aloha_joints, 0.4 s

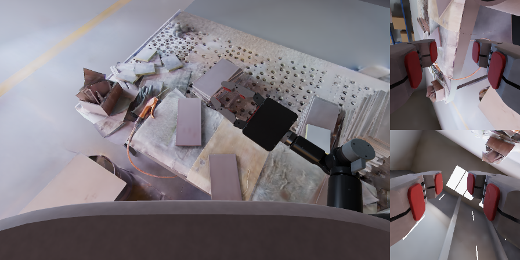R joints -90 121 -66 97 64 -74 -125, 517 -84 274, 66 75 0, -67 58 -47, 51. L joints -8 -83 144 -78 153 69 -34, 57 140 130, 81 -26 -53, -51 16 -85, 70. Torso joints 188. Base. Camera 79 -3 805, 47 1 -88, 0 -100 -1
[-0.148, -1.457, 2.514, -1.355, 2.677, 1.212, -0.601, 0.66, -1.563, 2.111, -1.145, 1.700, 1.109, -1.287, -2.183, 0.48, 0.188, 0.000, 0.000, 0.000]

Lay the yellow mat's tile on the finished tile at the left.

[-0.148, -1.457, 2.514, -1.355, 2.677, 1.212, -0.601, 0.66, -1.563, 2.112, -1.145, 1.700, 1.109, -1.287, -2.183, 0.50, 0.188, -0.001, -0.010, -0.039]
